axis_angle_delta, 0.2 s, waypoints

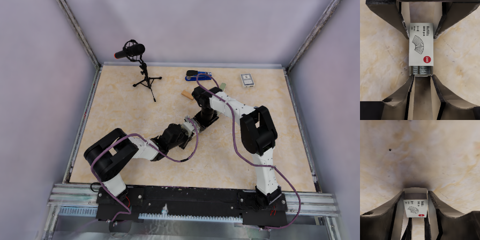R 336 -41 18, 0 0 -100, -74 -67 -1, 31. L 287 10 19, 57 -63 -52, -74 -67 0, 20. Camera -88 31 913, 46 3 -89, 4 -100 -1

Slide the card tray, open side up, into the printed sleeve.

right gripper: 2.6
left position: 0.8 -1.0 0.5; rotation: -0.71 -0.70 0.01 0.5; gripper: 1.9
